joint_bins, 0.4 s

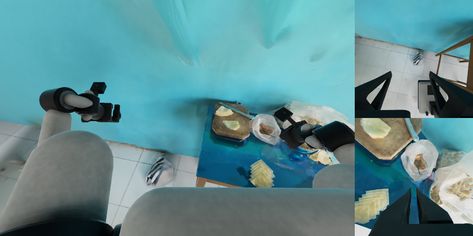R joints 31 59 36 -144 15 68 -31, 434 -385 130, 54 -8 -84, 40 -85 34, 12. L joints 7 35 30 -133 64 89 20, 481 345 197, 58 1 -81, 1 -100 0, 89. Torso joints 657. Base. Camera 63 61 619, 70 0 -72, 1 -100 0

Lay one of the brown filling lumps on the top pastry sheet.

128 128 128 128 128 128 128 36 128 128 128 128 128 128 128 253 128 140 135 130
